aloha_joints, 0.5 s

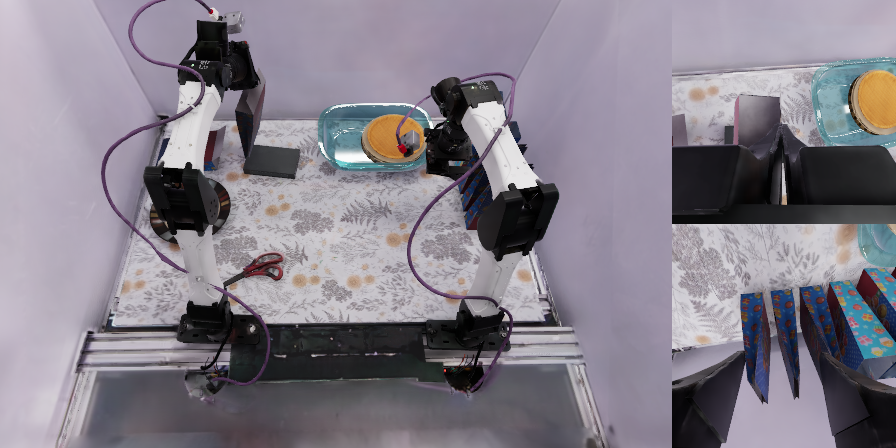R joints 13 109 113 -86 3 -75, 367 -265 215, 14 -4 -99, 99 -3 14, 70. L joints -3 117 126 -40 12 -10, 556 236 305, 83 -24 -51, -12 -96 26, 2. Camera -220 27 942, 49 0 -87, 2 -100 1
[-0.055, 2.047, 2.202, -0.697, 0.204, -0.181, 0.02, 0.229, 1.898, 1.974, -1.509, 0.058, -1.314, 0.76]

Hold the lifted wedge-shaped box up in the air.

[-0.058, 2.051, 2.230, -0.735, 0.192, -0.212, 0.00, 0.229, 1.898, 1.974, -1.509, 0.058, -1.314, 0.77]
